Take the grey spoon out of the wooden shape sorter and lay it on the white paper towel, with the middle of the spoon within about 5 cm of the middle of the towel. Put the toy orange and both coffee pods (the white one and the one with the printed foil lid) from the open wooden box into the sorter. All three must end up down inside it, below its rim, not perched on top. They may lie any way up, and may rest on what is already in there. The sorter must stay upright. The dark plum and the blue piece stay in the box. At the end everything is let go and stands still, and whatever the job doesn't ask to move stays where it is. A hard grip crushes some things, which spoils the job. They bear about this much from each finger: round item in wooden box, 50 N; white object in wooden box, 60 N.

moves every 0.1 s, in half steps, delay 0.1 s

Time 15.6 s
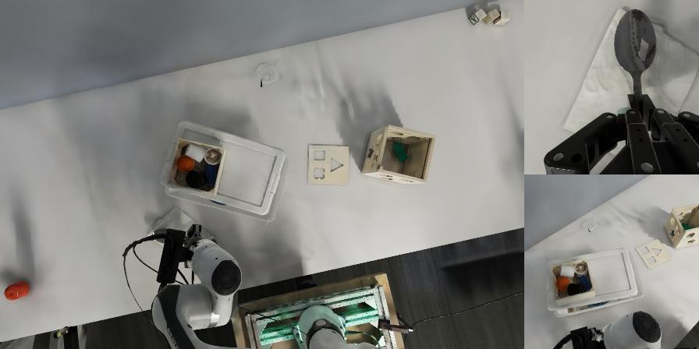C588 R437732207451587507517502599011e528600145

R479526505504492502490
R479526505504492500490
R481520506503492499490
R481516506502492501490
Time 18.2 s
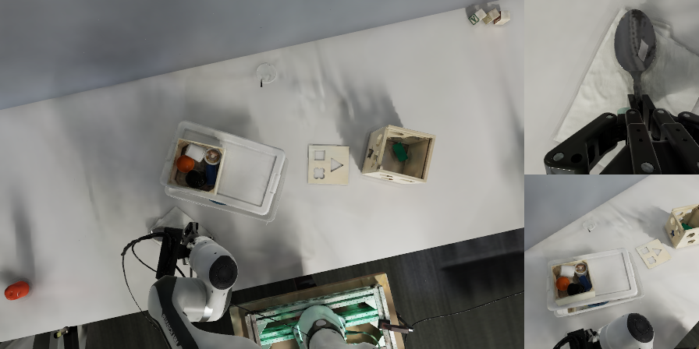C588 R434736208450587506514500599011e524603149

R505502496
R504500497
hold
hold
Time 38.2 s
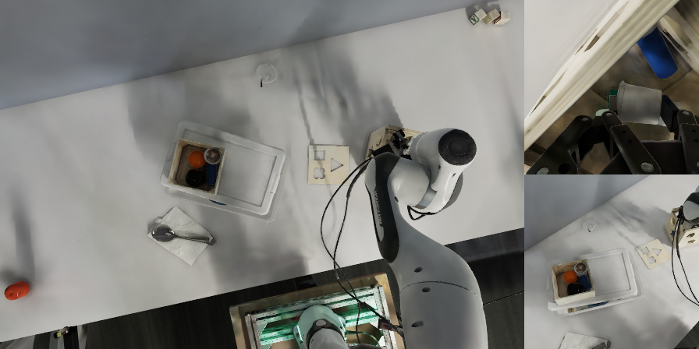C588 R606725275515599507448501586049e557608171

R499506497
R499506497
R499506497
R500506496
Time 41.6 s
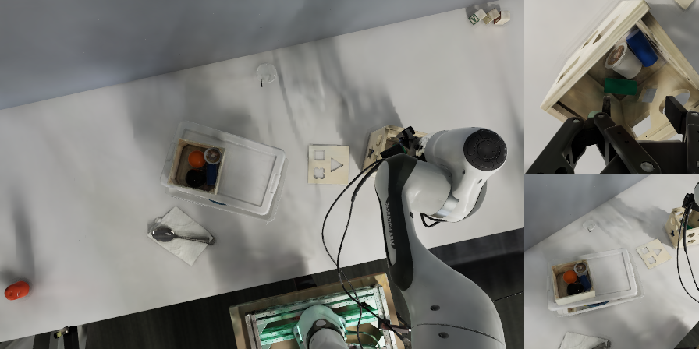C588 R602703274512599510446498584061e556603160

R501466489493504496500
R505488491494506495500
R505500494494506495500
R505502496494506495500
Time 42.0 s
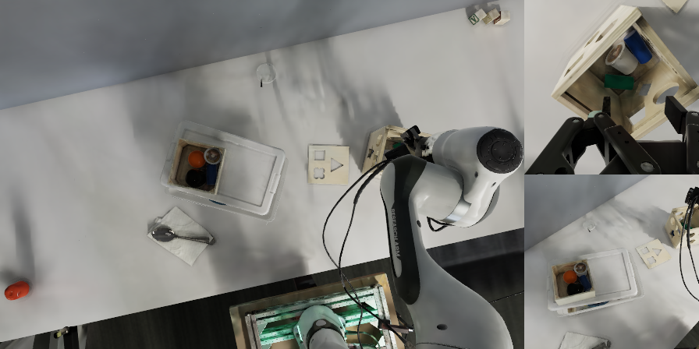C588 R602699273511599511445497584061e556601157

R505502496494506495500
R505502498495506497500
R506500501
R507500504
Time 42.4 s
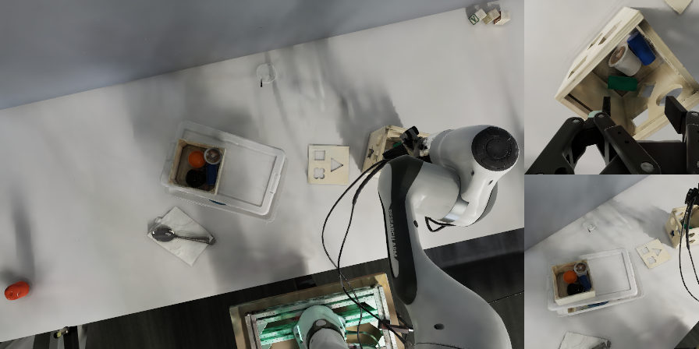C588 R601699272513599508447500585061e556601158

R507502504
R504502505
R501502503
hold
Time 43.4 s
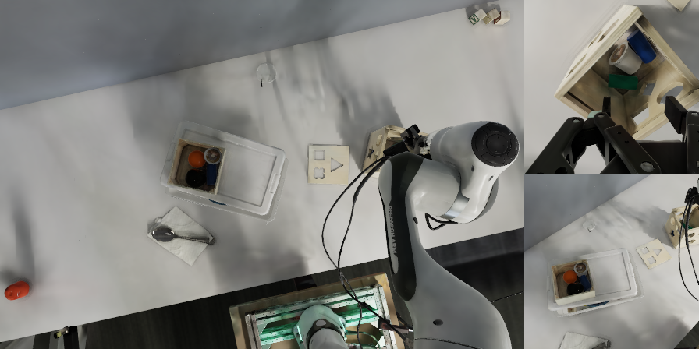C588 R599698274513599507446501584061e554602160

R282476589495484504500e458518543
R181470598495478506500e435530561
R280484565495484504500e455524549
R179474549492478507500e430536558
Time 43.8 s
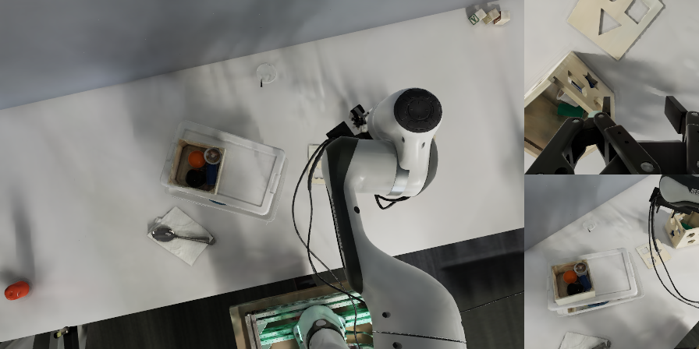C588 R557693287511599506437502578061e547604164

R269482530492486507500e450530546
R161470500488478510500e421540549
R254480494491484509500e441532537
R172472452487480512500e417542536
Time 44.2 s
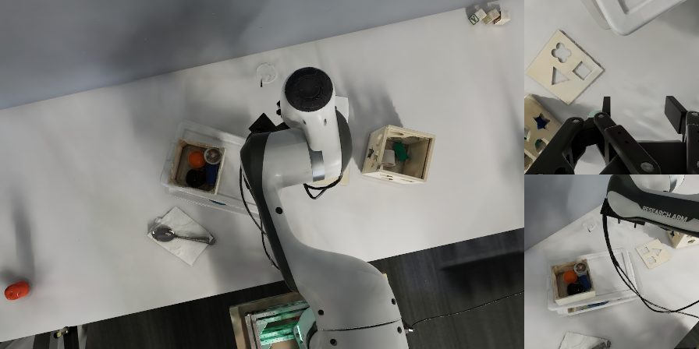C588 R512689287508600503429504571061e537608169

R270482462491486509500e441532528
R223474422487482512500e425538524
R230474400486482511500e424540517
R301480423488488510500e443532516
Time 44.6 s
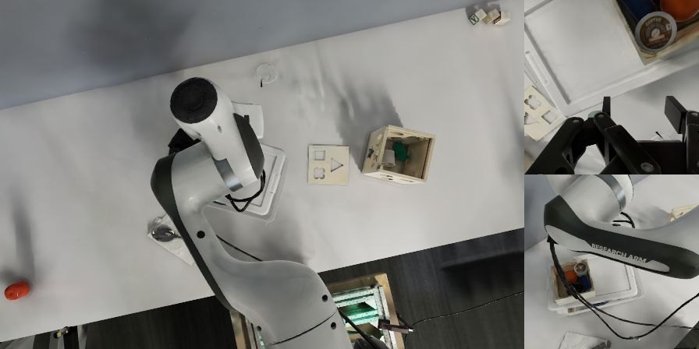C588 R472685276505600498423505563061e526612172

R352486438491490509500e455528513
R430494475494496508500e480518512
R474498498495500506500
R495500506495500506500
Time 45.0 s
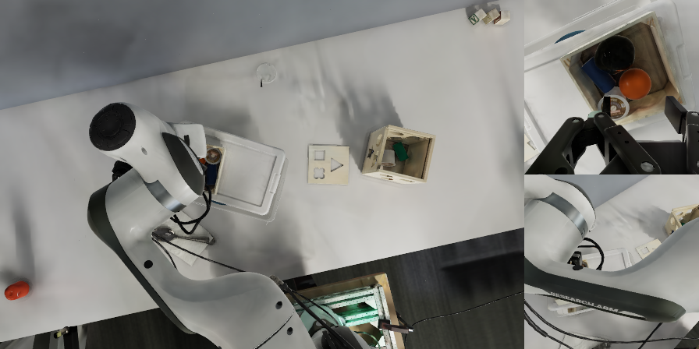C588 R454683267505600497420506560061e520615172

R495500504496500507500
R495502502496500507500
R492502498496500507500
R492502498496500507500
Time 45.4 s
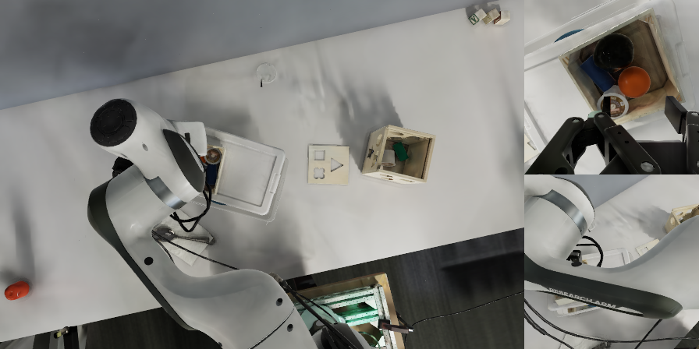C588 R454683268504600496421506561061e520616173

R494500499
R495500502
hold
hold
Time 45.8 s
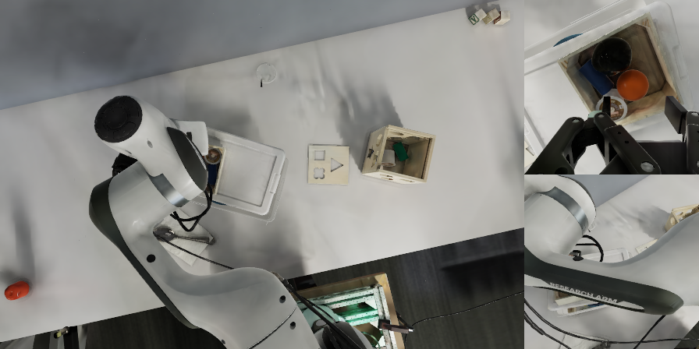C588 R453683268502600495421505561061e520616173

hold
hold
hold
hold
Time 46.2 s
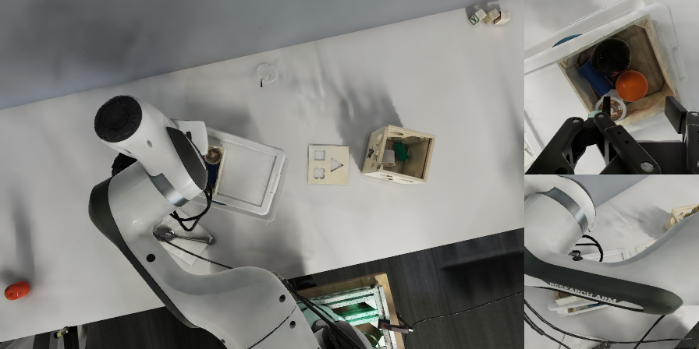C588 R453683268502600494420505560061e520616173

R501526503504506497500
R502554505506514496500
R503576504507518495500
R507582499508520493500
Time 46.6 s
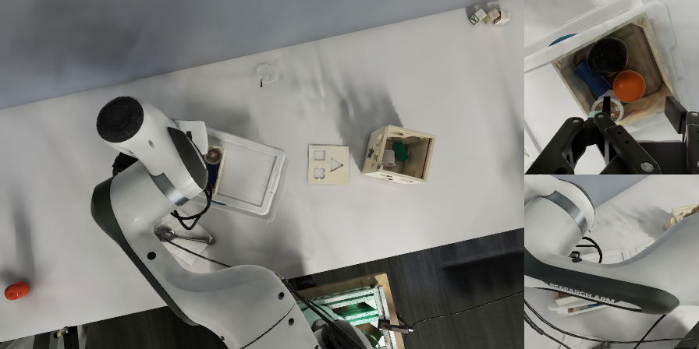C588 R452688269501600496422503562061e520616174

R512568495506518492500
R514554494506514492500
R514542494505510494500
R514534494505508494500
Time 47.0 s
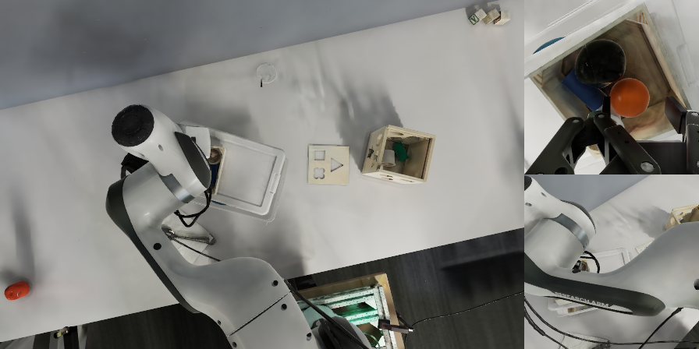C588 R452697269501600496425504566061e520617174

R514530494505506494500
R513524496505506494500
R513522496505506494500
R513522496505506494500
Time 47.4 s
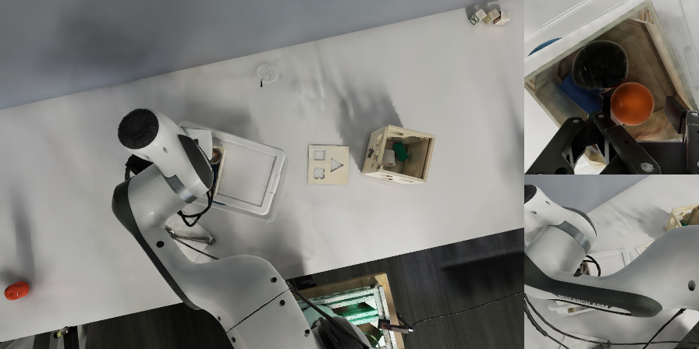C588 R452701269501600496425504566061e520617174

R515522497505506494500
R515524497505506494500
R513518497505506494500
R513512497505506494500
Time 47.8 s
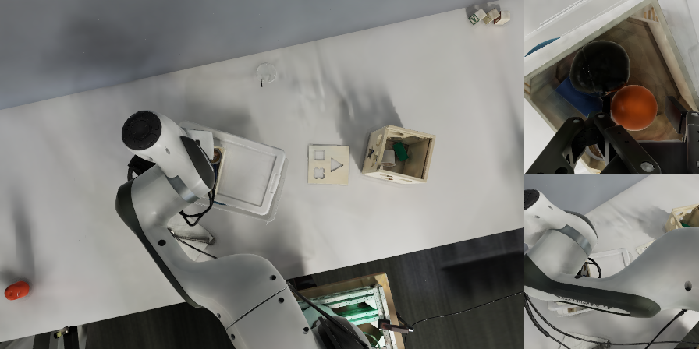C588 R452704269501600496425504566061e519617174

R513506497505506494500
R513504497505506494500
R513504497505506494500
R513504497505506494500
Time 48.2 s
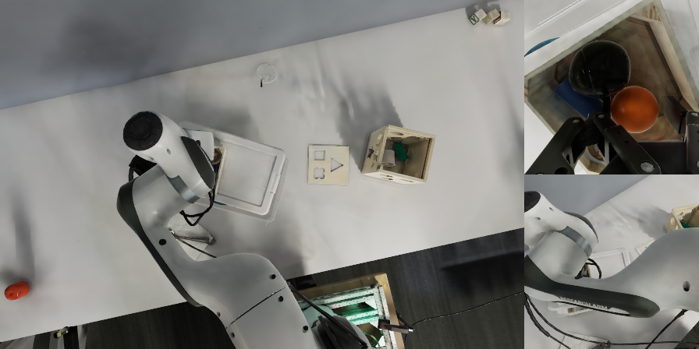C588 R452704269502600496425504567061e519617174

R511502497505504494500
R508500493505504496500
R506496492
R504496493
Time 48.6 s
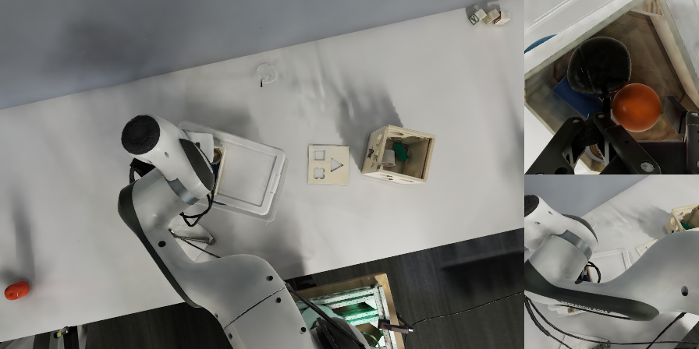C588 R453705269504600498427504568061e519617174

R505496496
R503496499
hold
hold
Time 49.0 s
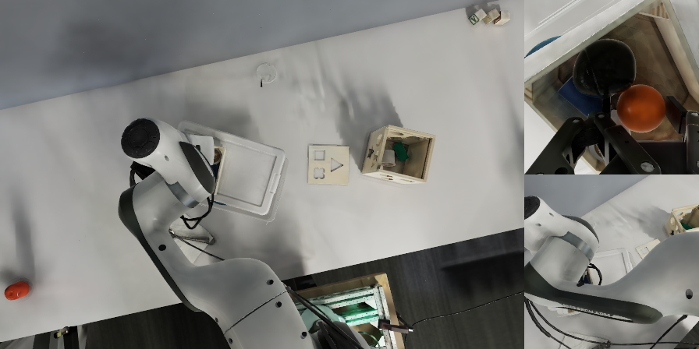C588 R454705268504600499427504569061e519616173

hold
hold
hold
R499500502499498502460
R499500502499498502460
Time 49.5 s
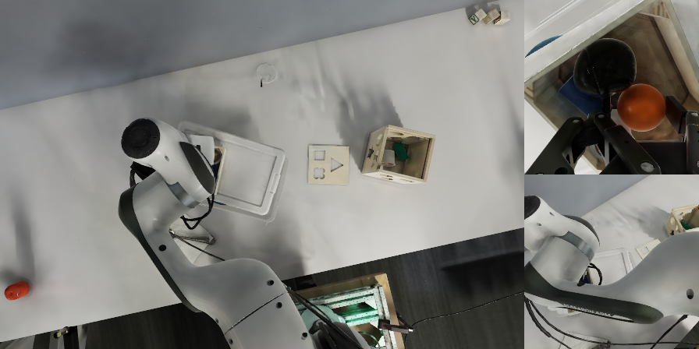C588 R454704268504600499427504569059e519616173

R499500502499498502460
R499502502499498502460
R499502502499498502460
R500502500499498502460
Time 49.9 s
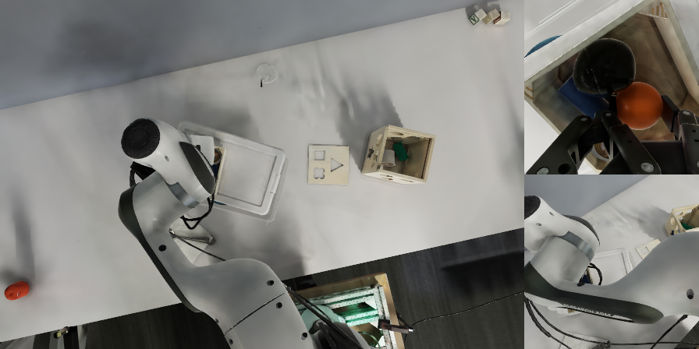C588 R454704268504600499427504569050e519616173

hold
hold
hold
hold
R495484497
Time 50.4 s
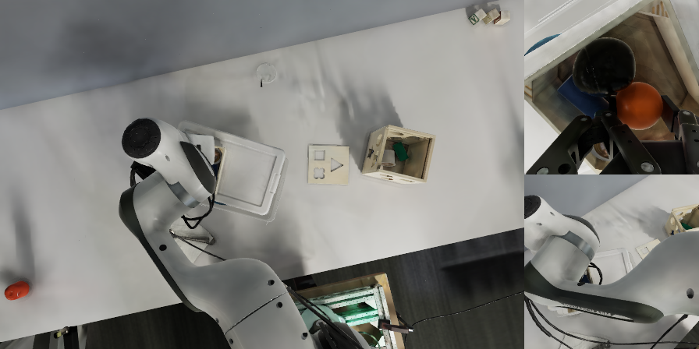C588 R454704269504600499427504568050e520616173

R490468497
R487450498
R486434497
R485414495
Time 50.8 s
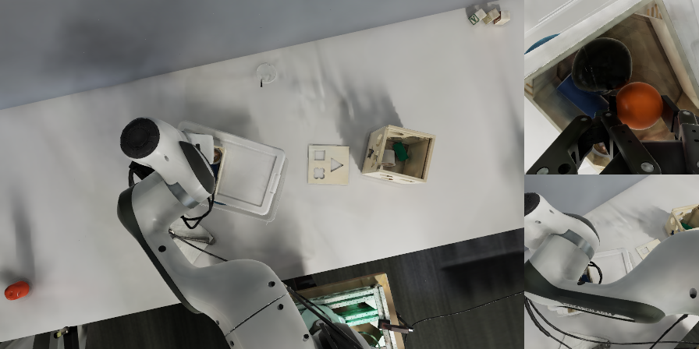C588 R453701269503600500427502568050e520615172

R485398495
R483392494
R483392494
R485424495
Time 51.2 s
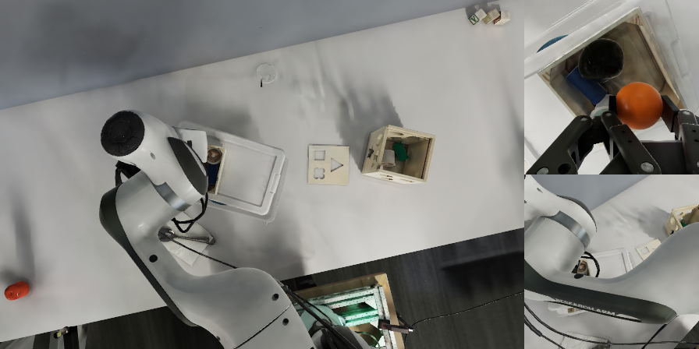C588 R452687269503600500426502567050e520615172

R488456496
R491482495496502495490
R493496496496502495490
R490498497496502495490
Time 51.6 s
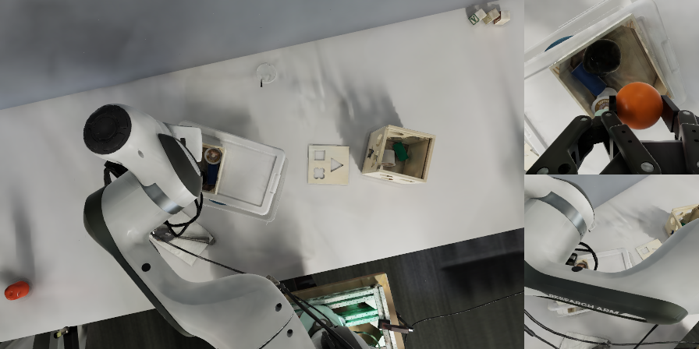C588 R451681268503600499426503567050e520615172

R490498502
R494498504
R498498504
R501498503
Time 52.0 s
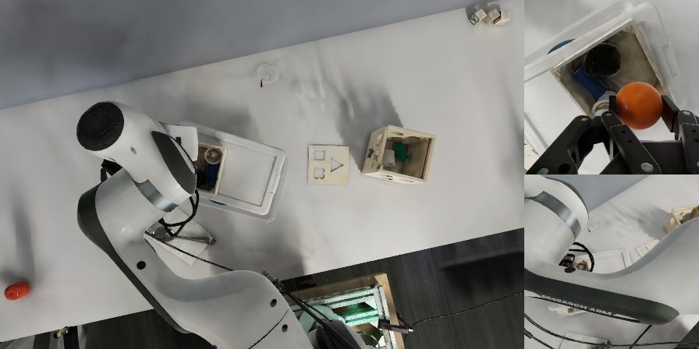C588 R450681268504600498426504567050e518617173

R504496502
R503498499
hold
hold
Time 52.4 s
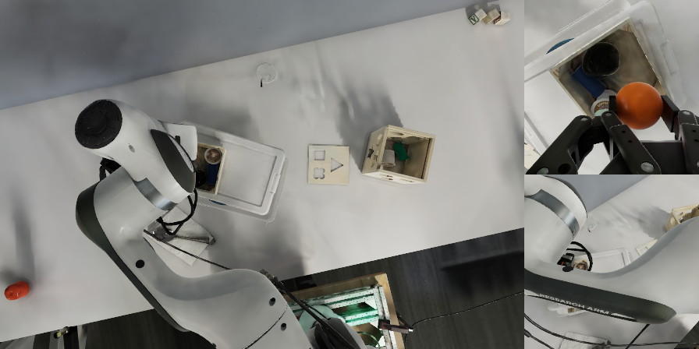C588 R450681269504600498427504568050e518617174

hold
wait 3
R524502510503502499490e511492497
R587508545506506496490e530482495
R682516588512512490490e556470492
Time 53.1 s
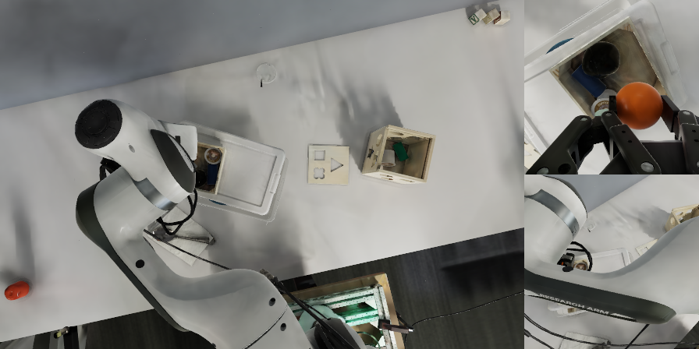C588 R452681270505600498428505569050e520617174

R792522622517516484490e587454484
R745516591515510488490e577456481
R805518575514510485490e593446467
R704510532510502489490e566454462
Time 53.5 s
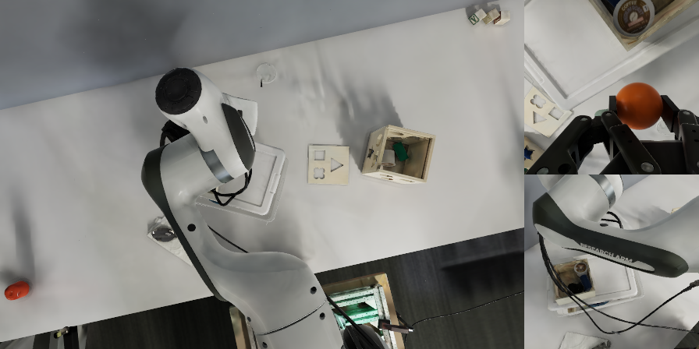C588 R492685288513599504437505578050e528614174

R778516518513504484490e581446447
R853524494512506481490e594440431
R785520482510502485490e577450438
R822526444505504485490e584448424
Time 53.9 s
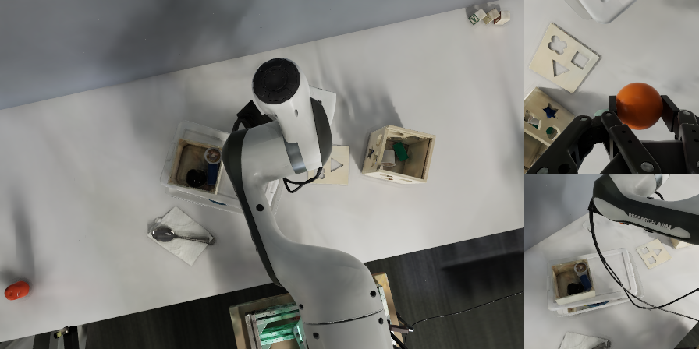C588 R539688293523597507445507583050e539609171

R699516444505498491490e553460435
R722522418503498490490e554460424
R729526399503498490490e553462419
R726528386503498490490e551464418
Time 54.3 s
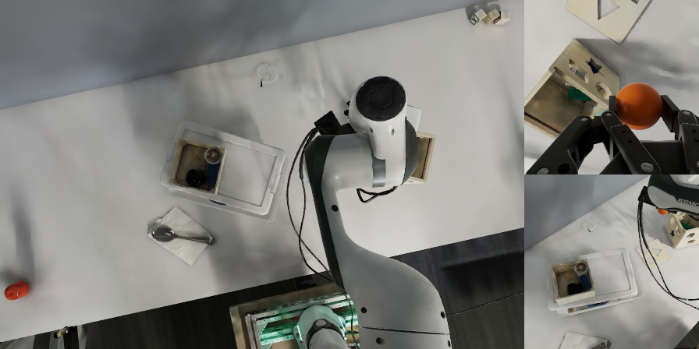C588 R577691285529596505450510586050e548604164

R674522400502496492490e539470428
R588510433502492496490e522478444
R518500469504488497490
R483494494504486497490
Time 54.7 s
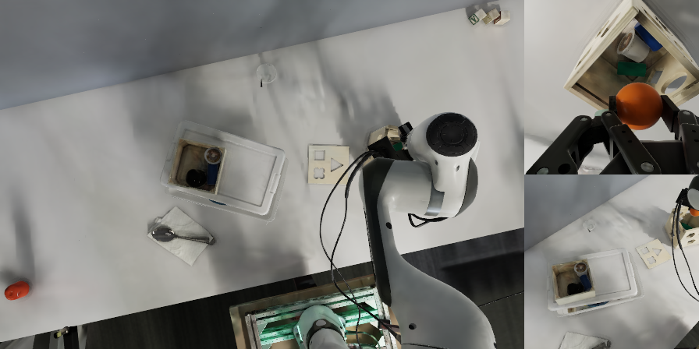C588 R601695272531595503454512588050e554601157

R480494503504486497490
R487494504504488497490
R494494504504490497490
R496494500503492499490
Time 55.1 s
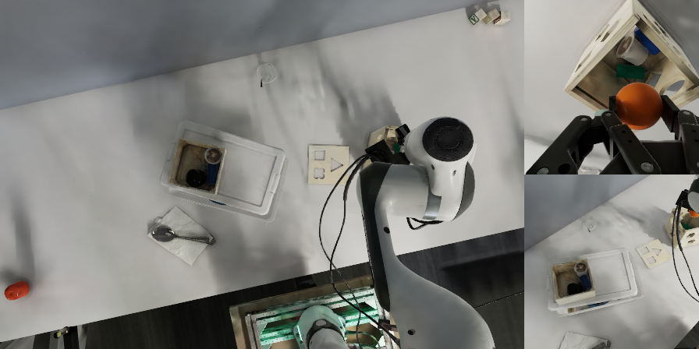C588 R599695272532595505452511587050e553601156

R498494499503494499490
R501496498
hold
hold
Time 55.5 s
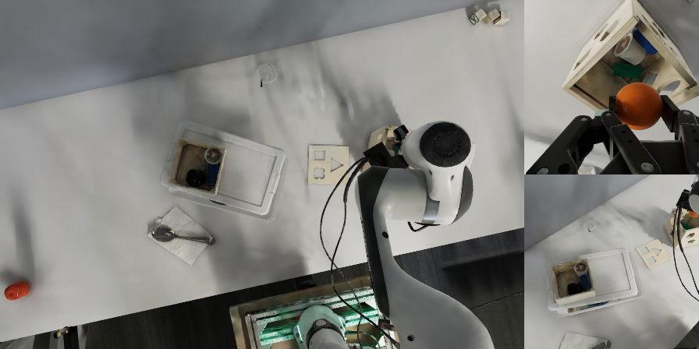C588 R599694272532594507449511585050e554600154

hold
hold
hold
hold
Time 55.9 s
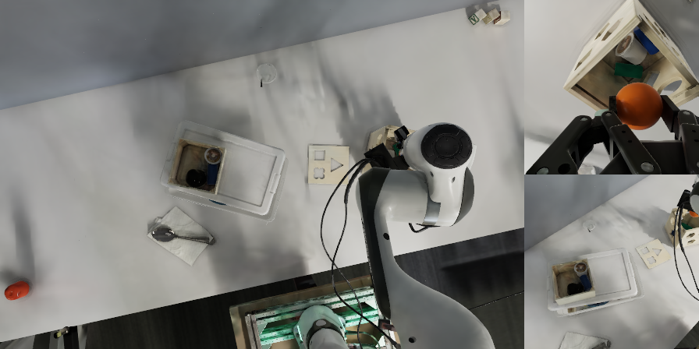C588 R599694272532595507449511585050e554600154

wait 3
R511530505
R519558507
R519558507
R525572508
R527580509
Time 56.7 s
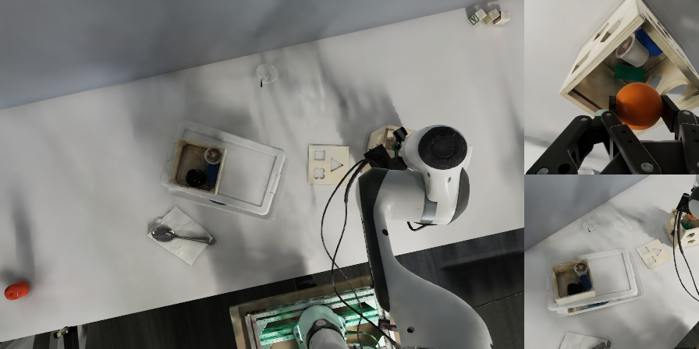C588 R601701272532594507449511585050e554601157

R522564509
R525566508
R525562508
R523560507
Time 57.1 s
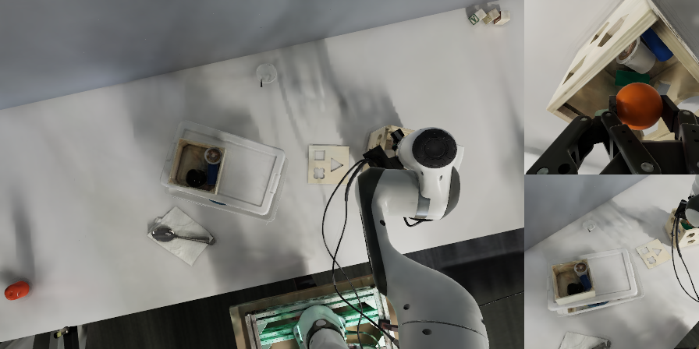C588 R604711273532594507449511585050e555603162

R521556506
R519548507
R516540508
R512528506
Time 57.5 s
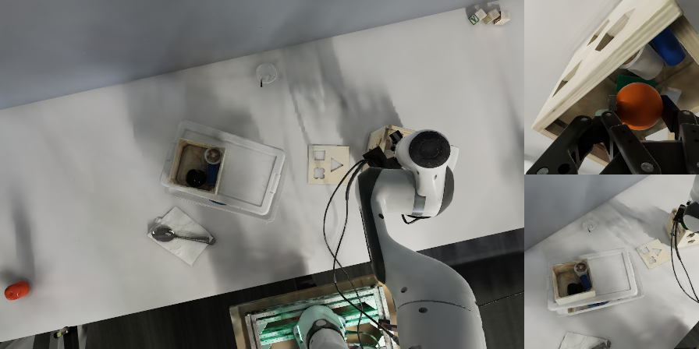C588 R607718273533594507449511585050e555605166

R511524505
R509520505
R509520505
R509522505
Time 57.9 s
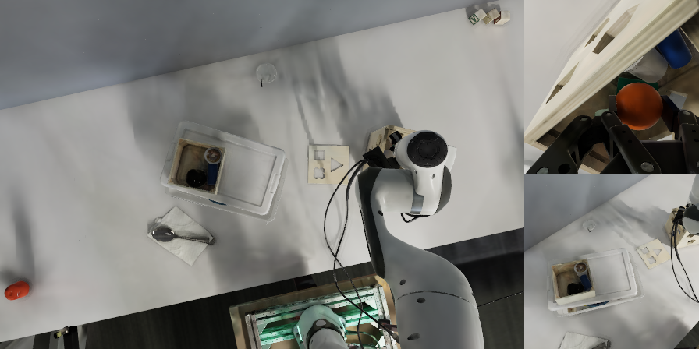C588 R608721274533594507449511585050e555606168

R509524505
R509520505
R507514504
R504508505
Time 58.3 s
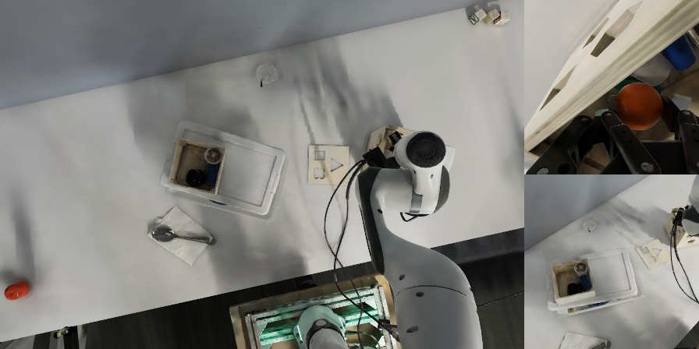C588 R608724274533594507449511585050e556607169

R503504504
R503502504
R503502504
R503502504
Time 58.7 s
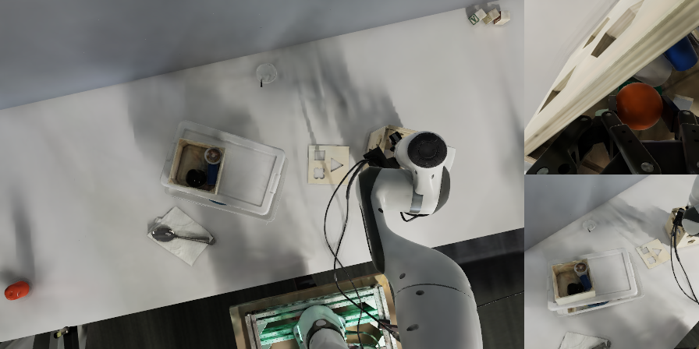C588 R609724274532595507449510586050e556607169

R500502504
R497500505
R497500505
R500498504
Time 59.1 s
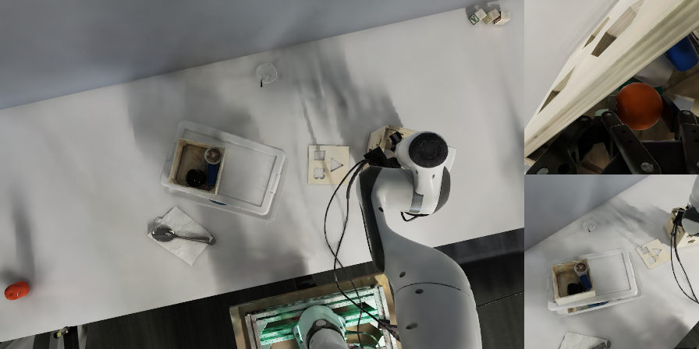C588 R609724274532595507449510585050e556607170

hold
hold
hold
hold
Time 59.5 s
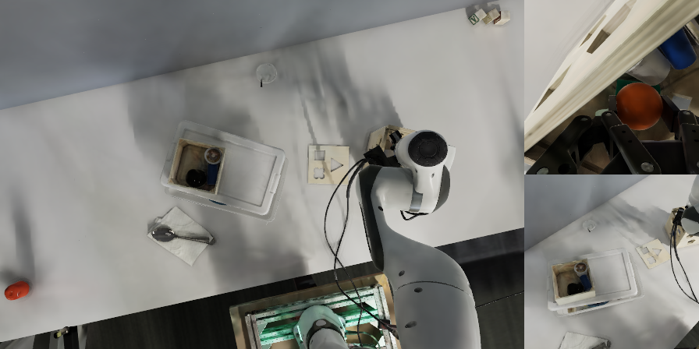C588 R609724275532594508449510585050e555608170

hold
hold
R499500497498500499514
R499500497498500499511
R499500497498500499511
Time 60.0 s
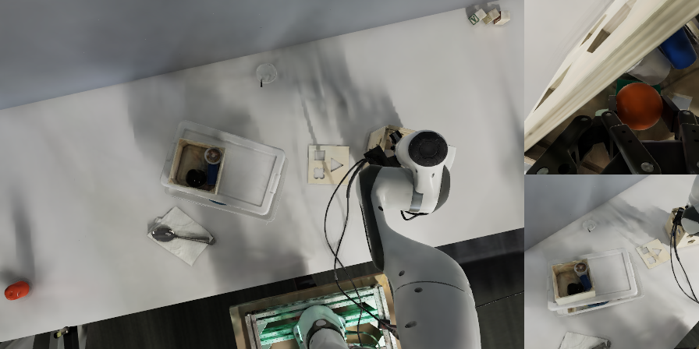C588 R609724275532594508449510585054e555608170

R499500497498500499506
hold
hold
hold
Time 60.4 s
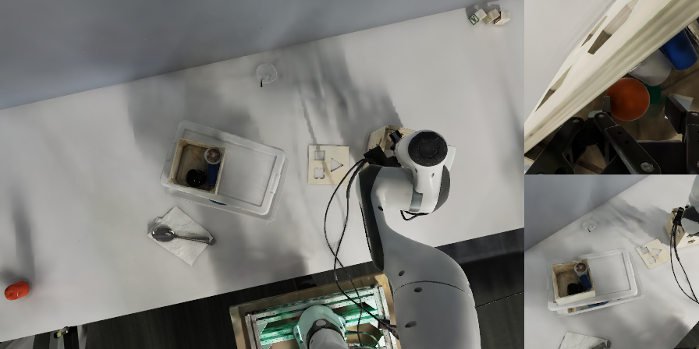C588 R609724274532595507449511585061e555608170

hold
hold
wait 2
R496484498
R490466497
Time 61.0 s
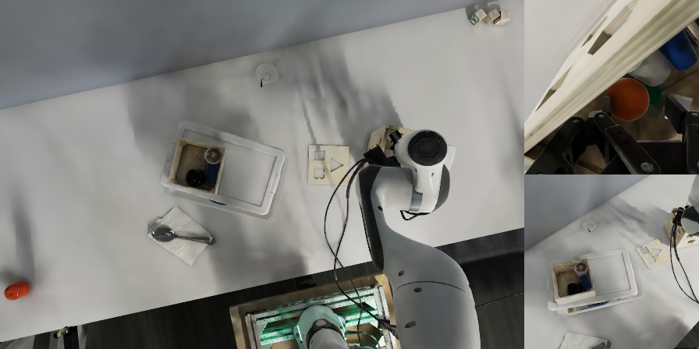C588 R609724274532594507449511585061e555607170

R484452496
R479440492
R475426487
R470416485
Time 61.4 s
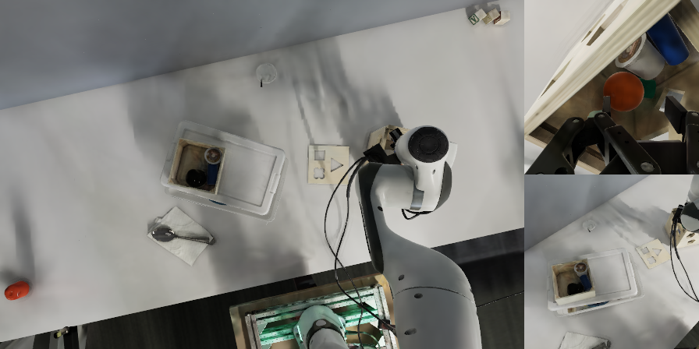C588 R607718275533594506449512585061e555606168

R466404483502500501491
R463396481502502501491
R463398481504502502493
R464404482
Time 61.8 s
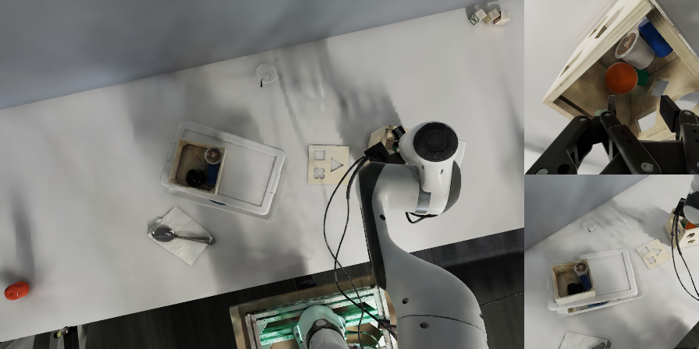C588 R603704274533594506448512585051e554603161

R474434485
R482464486
R490488488
R494500490
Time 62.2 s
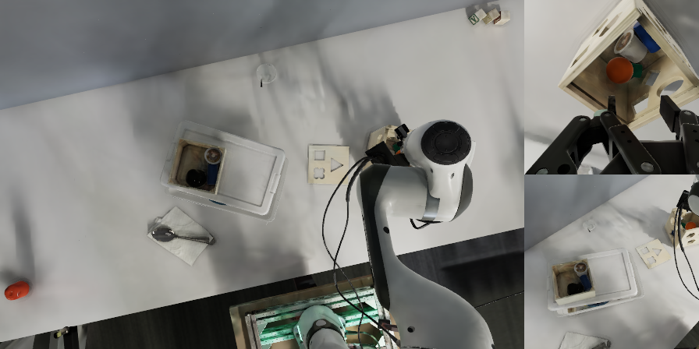C588 R600696273532594507448511585051e554601156

R493502492
R495502493
R495502493
R495500493
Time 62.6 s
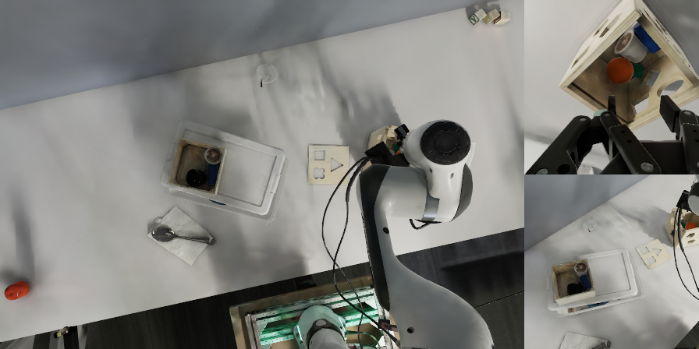C588 R600696273532594507449511585051e554601156

R496498494
R498496495
R500496496
hold
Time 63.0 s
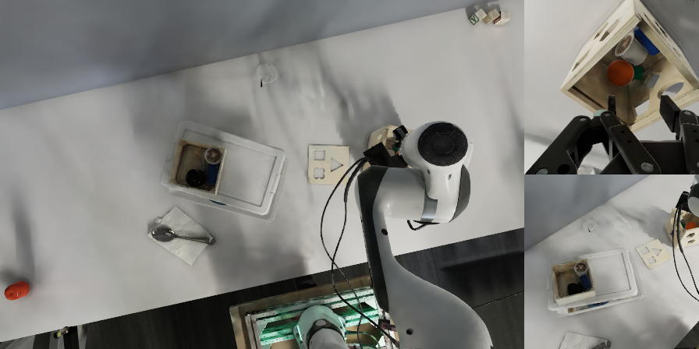C588 R599696272532594507449511585051e554600156

hold
hold
R500502504
R500502504
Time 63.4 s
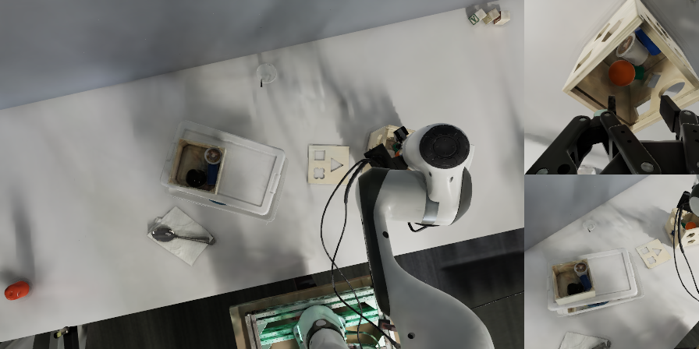C588 R599696272532594507449511586051e553600155

R502502505
R502502505
R502502505
R469498520501500503500e495504511
R377490556503500511500e480508526
R239476594505502521500e455516544
R262478583503502520500e458516543
R156472580498502526500e439526559
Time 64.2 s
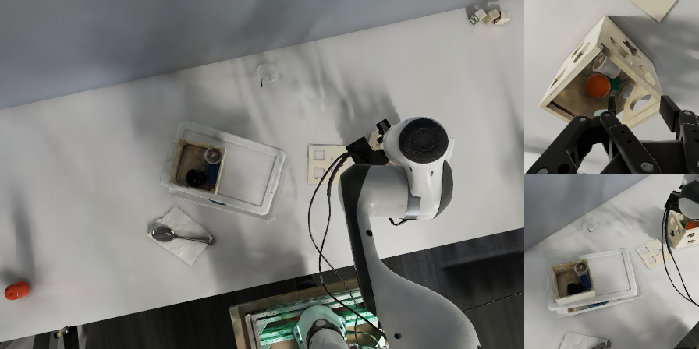C588 R574693280526596512448504585051e550601156

R259484550496504521500e454522551
R155476529491502531500e434530559
R255484514490502524500e449526548
R151472475484500532500e427534550
